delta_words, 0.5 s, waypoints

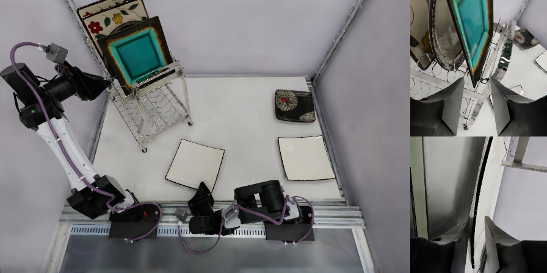R -23 942 282, -44 31 84, -14 -95 28, 20. L -324 517 493, 64 11 76, 76 -20 -62, 38. Camera 969, -1 87 49, 100 1 0

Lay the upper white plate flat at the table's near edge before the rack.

R right 24 up 39 near 34 tipnear 5 ccw 1 tipleft 1 open 40 L right 0 close 1
